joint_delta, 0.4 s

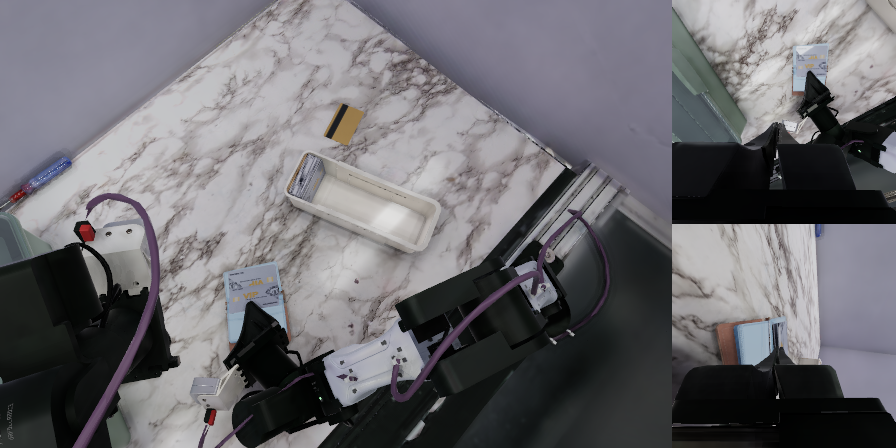R joints 68 127 68 17 59 -37, 308 48 31, 93 4 -36, 35 -26 90, 0. L joints -29 99 107 -73 3 7, 322 130 232, 34 -24 -91, -59 -81 -1, 0. Camera 149 3 752, 21 -22 -95, -72 -69 0

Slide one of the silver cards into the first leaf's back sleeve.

R485492494503481493499
